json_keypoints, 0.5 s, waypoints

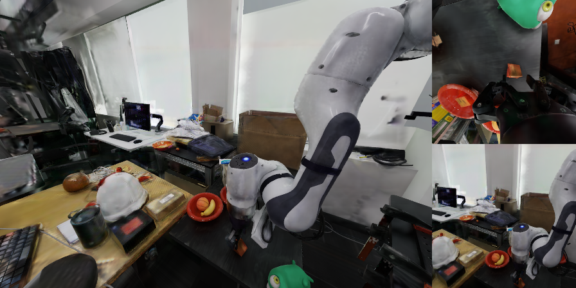R 518 236 62, 2 -11 -99, -18 98 -11, 61. Camera 324 527 565, 70 -62 -36, -66 -75 1
{"arm": {"points": [516.2, 249.5, 181.5, 525.8, 196.7, 66.9, 511.0, 275.4, 57.7]}}

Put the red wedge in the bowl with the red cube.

{"arm": {"points": [518.6, 246.7, 136.0, 527.0, 193.6, 21.4, 514.3, 272.8, 12.2]}}
